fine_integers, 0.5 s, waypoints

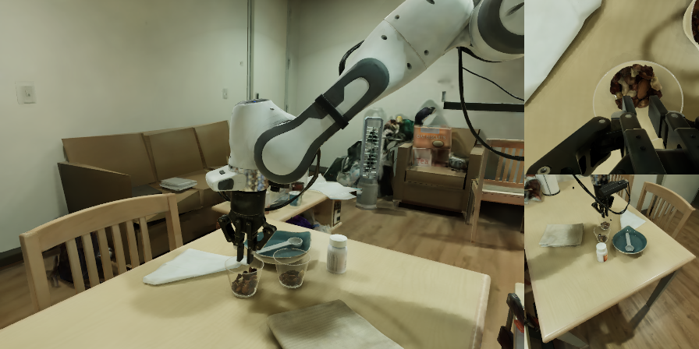R 657 150 87, 7 -3 -100, -98 -18 -6, 20. Camera 216 754 459, 54 -81 -24, -83 -56 2
65694,14973,8680,-23918,20036,-1170,1987

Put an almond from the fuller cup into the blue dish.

66328,14659,3683,-24168,19700,-1360,2033
